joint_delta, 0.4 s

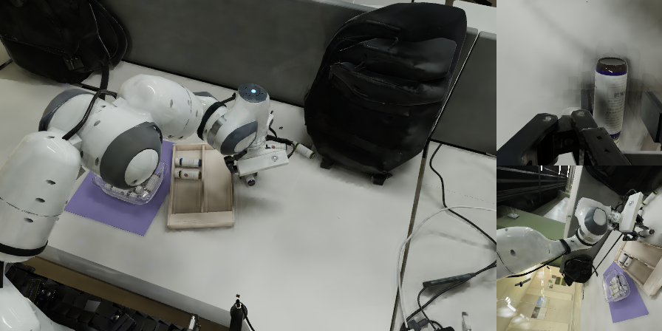R joints -21 53 1 -90 6 143 -62, 648 -230 26, 2 4 -100, -60 80 3, 43. Camera -114 -504 1147, 56 20 -80, 33 -94 0

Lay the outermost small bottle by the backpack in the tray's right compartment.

R500514504504500527495501
